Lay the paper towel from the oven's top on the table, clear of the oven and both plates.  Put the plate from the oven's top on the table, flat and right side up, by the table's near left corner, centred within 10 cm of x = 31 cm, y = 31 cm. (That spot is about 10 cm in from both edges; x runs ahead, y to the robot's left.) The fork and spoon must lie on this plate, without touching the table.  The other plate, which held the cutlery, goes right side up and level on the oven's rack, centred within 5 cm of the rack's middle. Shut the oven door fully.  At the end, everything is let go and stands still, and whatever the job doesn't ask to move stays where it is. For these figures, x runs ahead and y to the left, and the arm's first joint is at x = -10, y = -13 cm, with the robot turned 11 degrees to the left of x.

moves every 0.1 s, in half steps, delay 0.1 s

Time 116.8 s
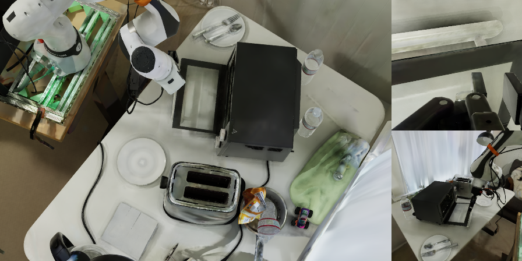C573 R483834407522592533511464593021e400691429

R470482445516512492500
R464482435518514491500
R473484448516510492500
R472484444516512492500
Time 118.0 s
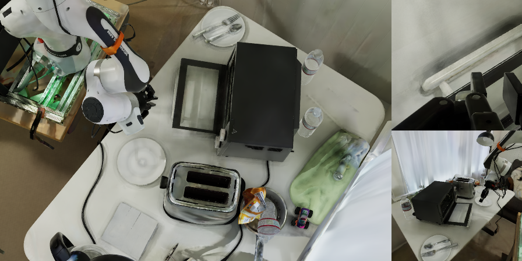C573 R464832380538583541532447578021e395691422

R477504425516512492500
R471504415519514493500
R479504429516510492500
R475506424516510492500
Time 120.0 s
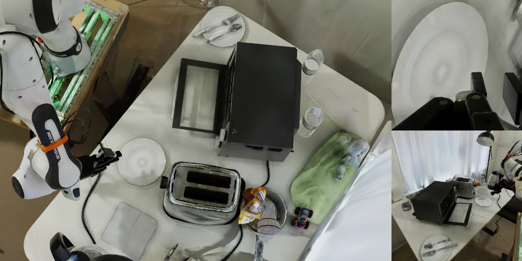C573 R435838333566563541549423540021e394706386

R477536434516512496500
R482538436516510496500
R488530451512508498500
R495532465510504498500
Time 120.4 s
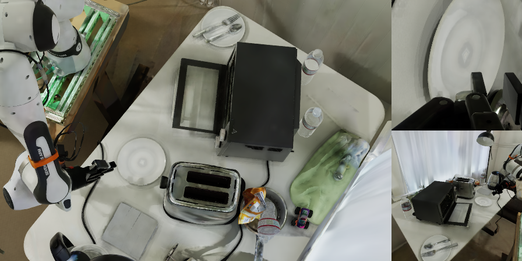C573 R430842326570560540550420532021e393712379

R504532477507500497500
R509530484506498498500
R510528487
R510526487
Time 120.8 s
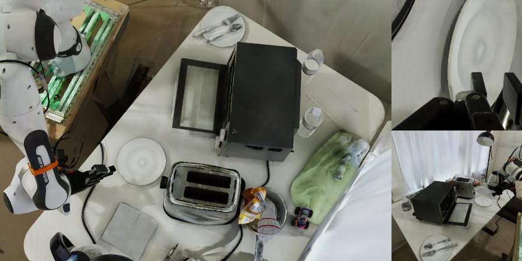C573 R430846324571559539551419529021e393716375

R513526489
R512526487
R512526487
R509524486
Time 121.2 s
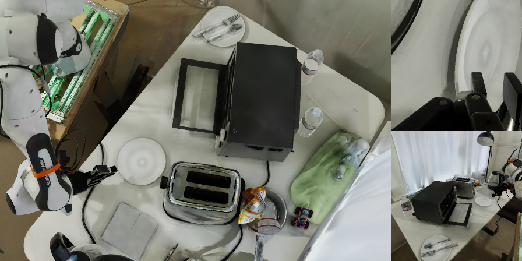C573 R430849325571558540551419528021e393717374

R508520486
R507516484
R507512484
R507510484
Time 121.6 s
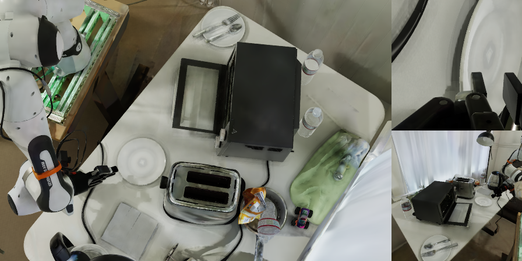C573 R431850325571558541551418528021e393719373

R505510485
R506510487
R503508492
R503506497
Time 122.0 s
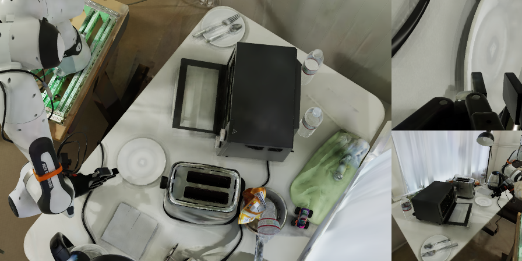C573 R431851323571558540550419529021e394720372

hold
R499496503
R499494503
R497494503
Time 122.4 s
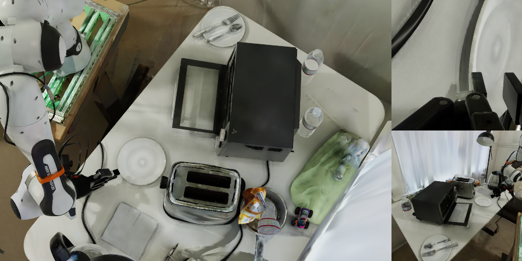C573 R432852323570558541550418529021e394721371

R496494501
R496496501
R496496501
R499496503
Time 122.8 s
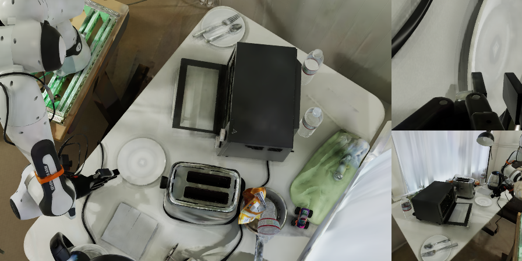C573 R432852323571557541549418529021e394721371

R501496502
R501496502
R501496502
R501496502
R501496502
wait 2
R500500504
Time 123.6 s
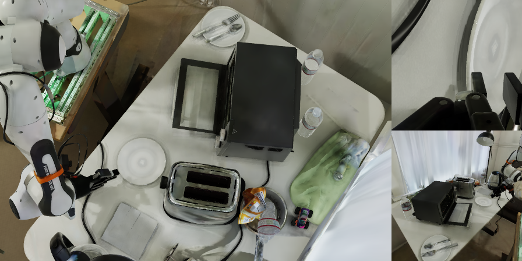C573 R432851323571557541549418529021e394721371

R500502504
R500502504
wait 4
R500506500
R502512499
R502516499
R504520499
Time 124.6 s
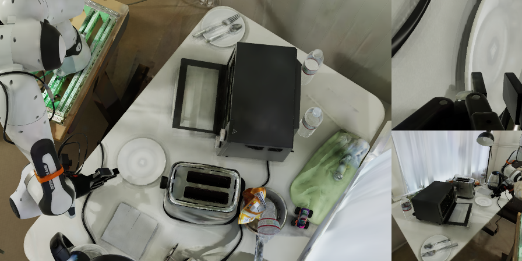C573 R432851324571557541549418529021e394720371

R504526499
R504530499
R503534497
R502538495
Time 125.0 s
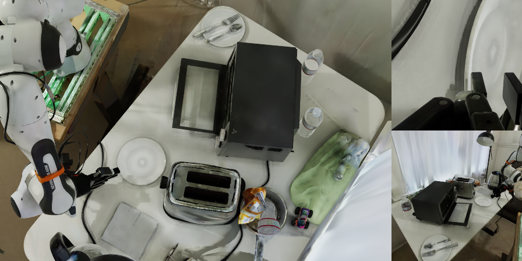C573 R432852324571557542549418529021e394721371

R502536495
R503538492
R503538492
R503534490
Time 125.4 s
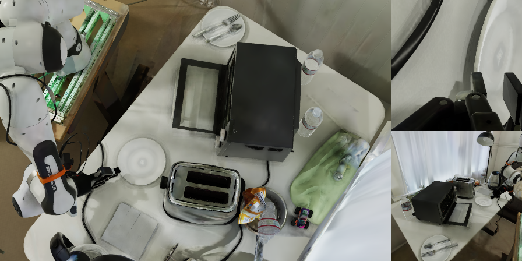C573 R432854325571557542549418528021e395722370

R503536490
R504538488
R503540486
R505542485
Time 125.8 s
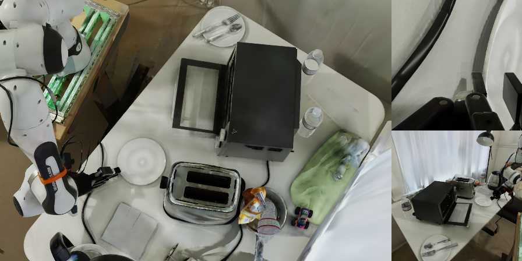C573 R432856326571557542549418528021e395723370

R505542485
R507542484
R507542484
R506544483
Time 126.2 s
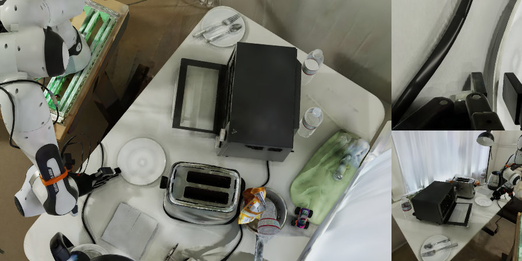C573 R432859326571557541550418528021e395724369

R506550483
R500500500500500500500
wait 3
R511502506
R521502511
R527502513
R527504513
R520504507
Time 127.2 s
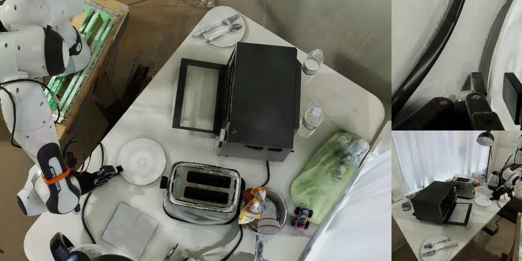C573 R434858328571556542549417528021e396724369

R511504502
R507504497
R505504496
R505504496
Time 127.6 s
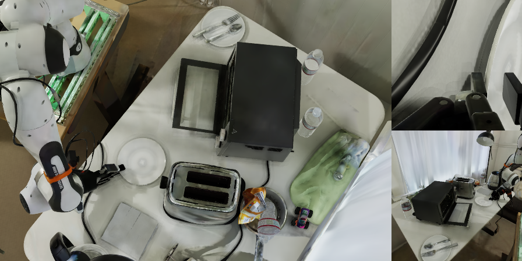C573 R435859328571557542549418529021e396723370

R504504499
hold
hold
hold
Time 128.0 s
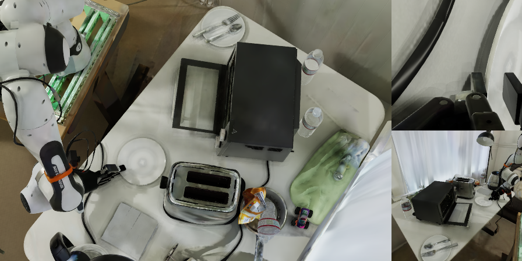C573 R436859328571557541549418529021e396723370

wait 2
R500500500500500500488
R500498500500500500488
R500498500500500500481
R500496500502500499490
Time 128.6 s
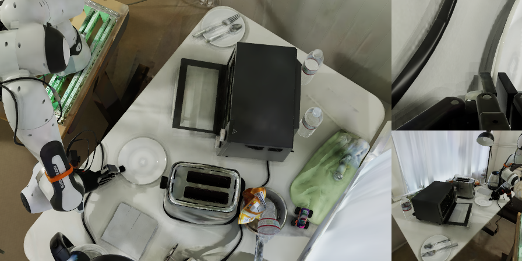C573 R436859328571558541550418529009e396723370

R499494498502500499491
R497494499502500499492
R497496499499500498493
R497496499499500498493
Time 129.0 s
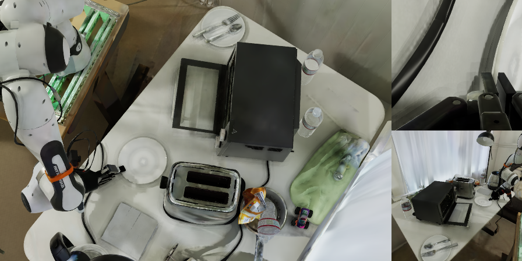C573 R436859328571557541550418528007e396723370

R497496499
R497496499
R498496501
hold
R498480501506498489493
R499466503512498480493
R500442500515498473493
R498428494516498468494
R502444493512498476495
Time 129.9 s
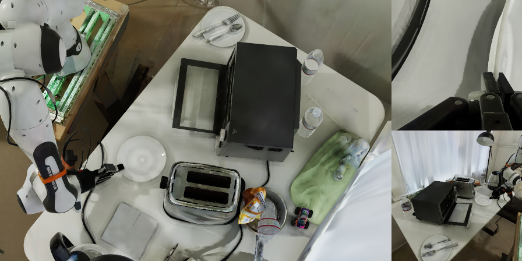C573 R436853329576549543543413524005e394723370

R503466492507496484495
R507486495505496492495
R511494500504494494495
R511498500502494495495
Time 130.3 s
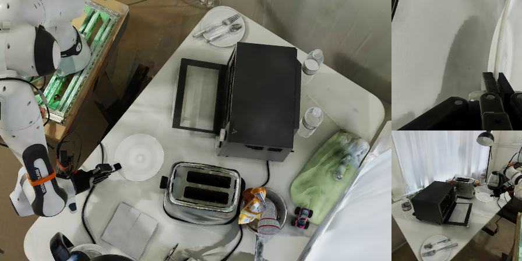C573 R435848328579542544537409520005e390723369

R506498500503496497495
R503502497
hold
R497504499
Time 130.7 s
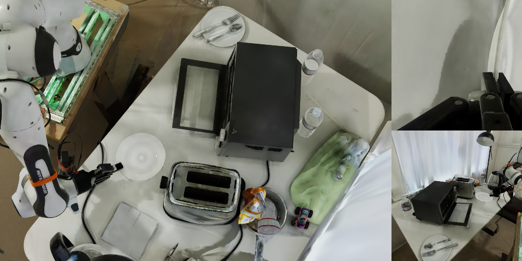C573 R436847328579541545535409520005e391723369

hold
hold
hold
hold
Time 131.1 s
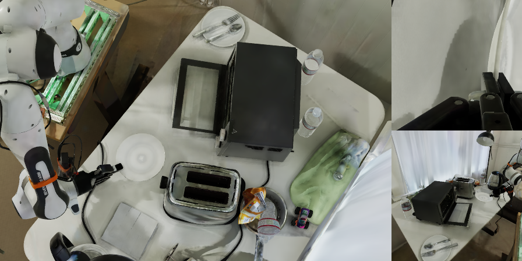C573 R436848328579540546535408520005e391725368

hold
hold
hold
hold
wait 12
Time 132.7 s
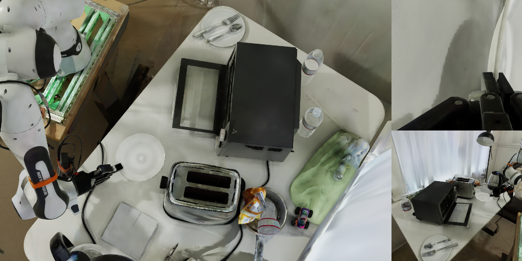C573 R436847328579540546535408520005e390724368

R512470536499506498495
R520438569501510497495
R532428588499514498495
R542430593497518499495
R545442588496520500495
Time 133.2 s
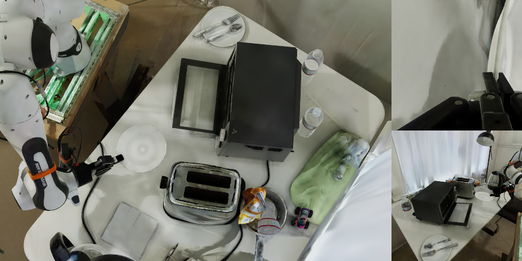C573 R438841336581538546534407517005e390718373

R552462589494522502495
R555478588494522502495
R557488587494522502495
R544494564492516501495
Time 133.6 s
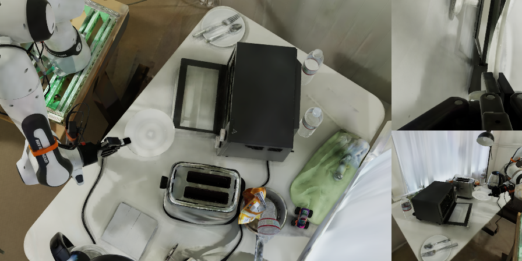C573 R445835349584537539535407513005e391707384

R543496561492516501495
R545496560492518501495
R551496566492520501495
R540496553492516501495
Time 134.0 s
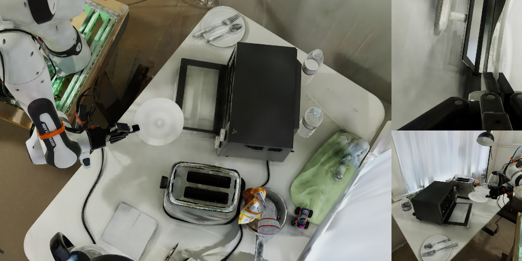C573 R452834359587537533536407510005e393702391

R545496555491514504495
R549496554491514504495
R559496559490514502495
R546498547492510501495
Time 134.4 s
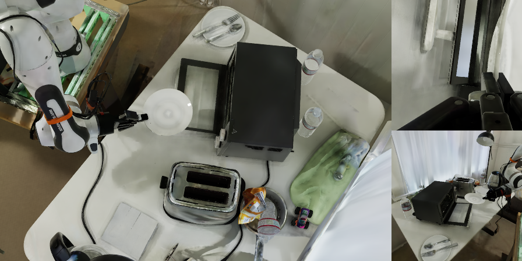C573 R460833368588537528537407508005e394699398

R550500545493508503495
R555500541493508503495
R567502545493508503495
R552502535492506501495
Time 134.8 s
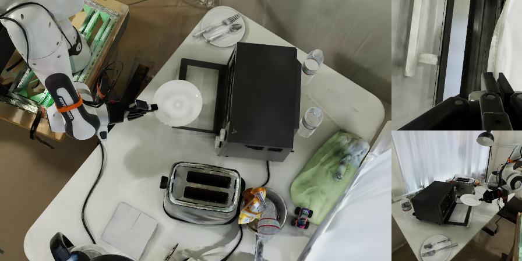C573 R468832376589537525537407507005e397697403

R559504535493504503495
R564504531492504501495
R577506532492506501495
R561506524493504503495
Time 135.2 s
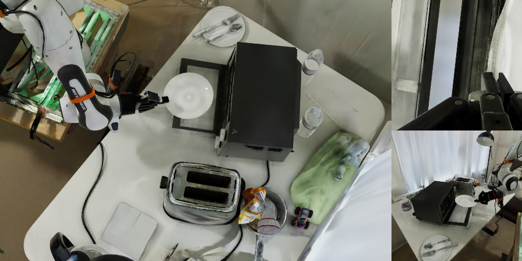C573 R478832383590537524537407507005e400696406

R566508520493502503495
R573508512493504503495
R589506508493504503495
R572508502493502503495
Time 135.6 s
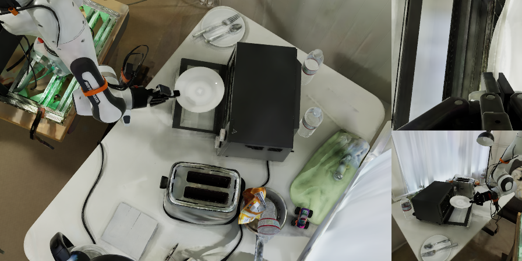C573 R487831388590537524537407507005e403696408

R577512500494502502495
R584516491496504501495
R598520488497506503495
R581524488
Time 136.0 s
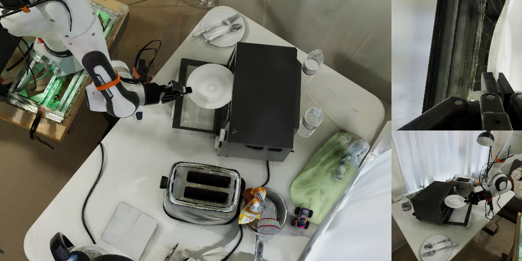C573 R497829390590537523536407509005e406696409

R588526489
R591526486
R601524484
R609526483
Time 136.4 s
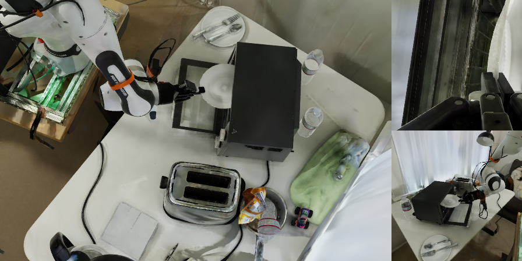C573 R508830390590538523536407510005e411699407

R612528485
R595530485
R586534484
R575536484501504504495
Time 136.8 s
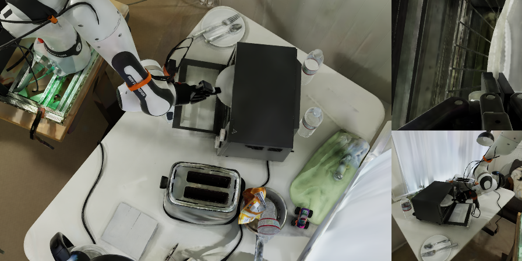C573 R522829389590538523536407510005e416702405

R568534482501504504495
R554532485501506504495
R548534486500506504495
R541534489500506506495
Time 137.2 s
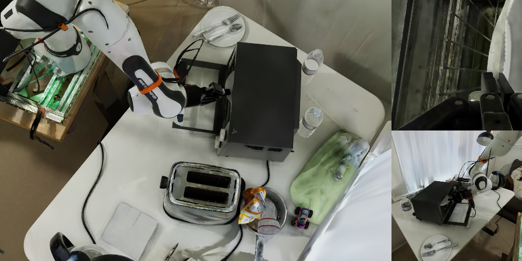C573 R529831388590537524536407510005e420705402

R539534489498504507495
R537532490498504507495
R531530492500504506495
R528534494500504506495
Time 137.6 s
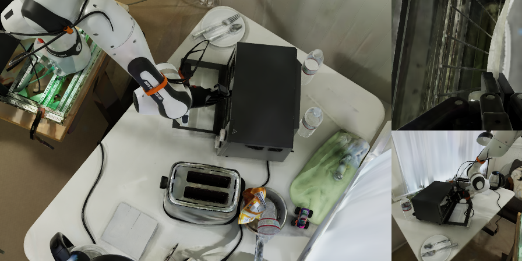C573 R533832387589538523537407510005e422707401

R521538494498504507495
R519540495499504509495
R517536494498504507495
R515532494498504507495
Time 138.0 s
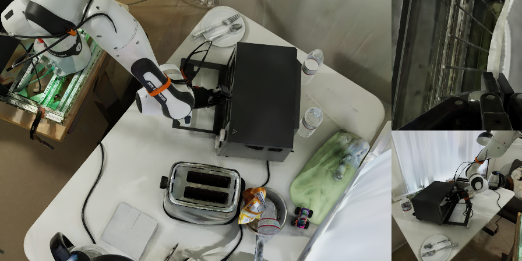C573 R535833387589539524538408510005e423708400

R513528495498504505495
R512526493500504504495
R511524496500504504495
R510524494500504504495
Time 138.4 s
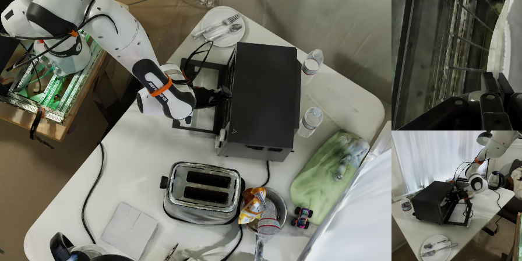C573 R535834387589540523538408510005e424709400

R511522496500504504495
R507518495
R504510494
R500504494
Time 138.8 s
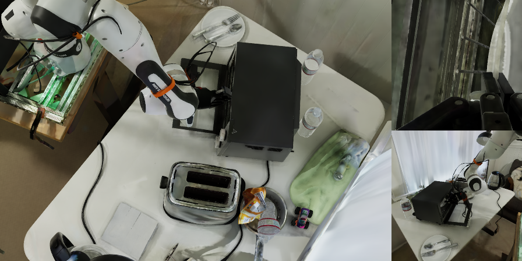C573 R536837387588541522540409509005e426710399

R498500494
R497496497
R498496501
R497496503
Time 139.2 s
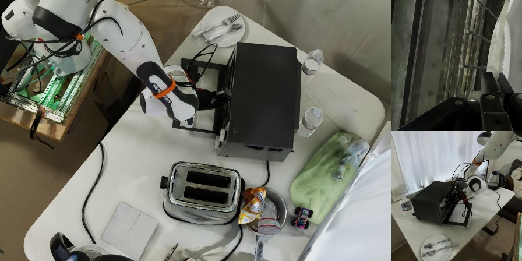C573 R537838386588542522541409509005e426711399

R497496503
R497496503
R497496503
R497496503
R497496503
R496496501
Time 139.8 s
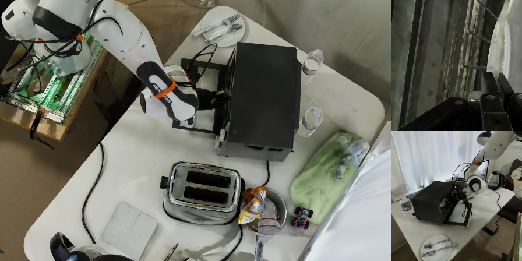C573 R537838386588542522540409510005e426711399

R496498501
R496498501
R496498501
R496498501
R496498501
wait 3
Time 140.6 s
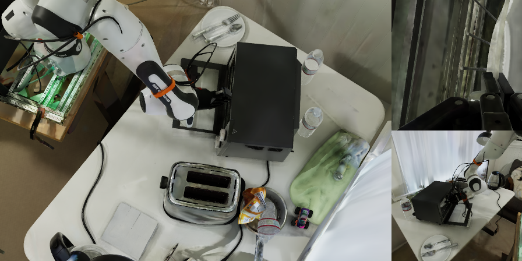C573 R536837387588542522541409510005e426710399

hold
hold
R502498499500500500514
hold
R502498499500500500510
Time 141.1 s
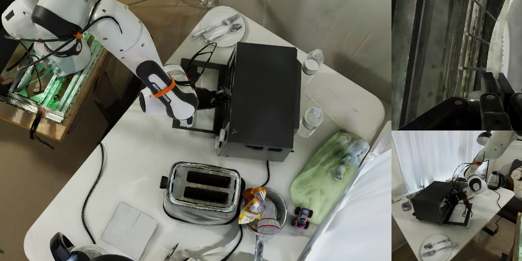C573 R536837387588542522540409510010e426710400

R500498500
R489496498
R474492495
R458482491
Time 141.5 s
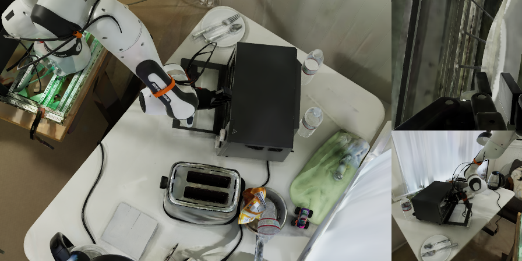C573 R536837386588542521540409510015e425710400

R446474487
R428462485
R414456484
R423460489
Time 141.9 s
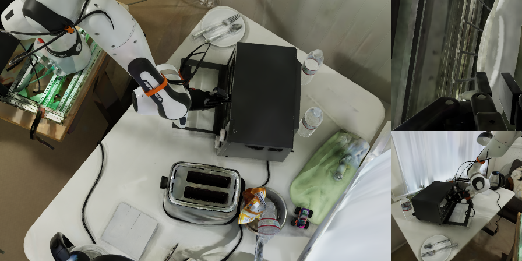C573 R530834384589542520540409511015e422706402

R416468488
R411476487504496505500
R414484488504496505500
R410494483504496509495
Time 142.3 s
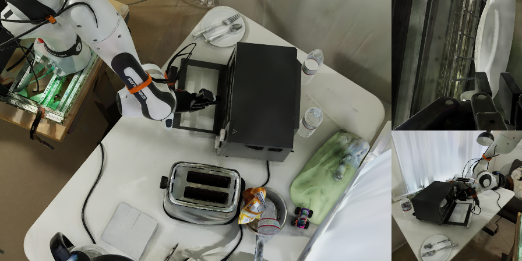C573 R518830380588542520541409512015e415701405

R407504480502496510495
R403512477502496512500
R430508484504496509500
R430512484504496509500
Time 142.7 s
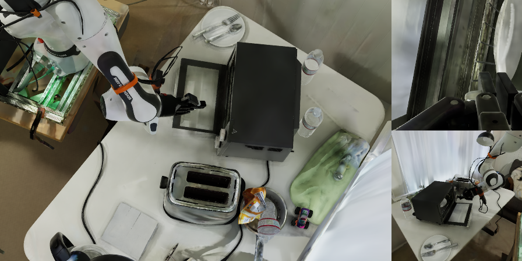C573 R506830376586547519545412513010e410698407

R426514481502496510500
R414520478502494512500
R431514482502496510500
R427514479502496510493
